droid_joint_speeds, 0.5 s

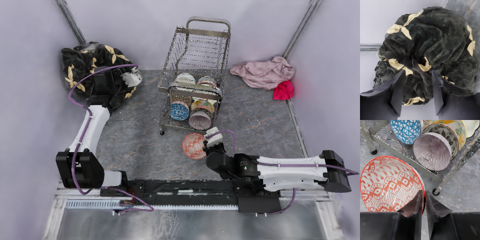R joints 82 56 33 -12 57 22, 168 -79 174, 89 33 -31, 39 -91 14, 4. L joints 0 78 67 -12 2 68, 438 331 281, 92 -5 -40, -39 -39 -84, 40. Camera -168 16 955, 49 3 -87, 1 -100 -3

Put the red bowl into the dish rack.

[-0.19, 0.82, 0.55, 0.55, 0.48, -0.83, 1.00, 0.00, 0.00, 0.00, 0.00, 0.00, 0.00, 0.55]
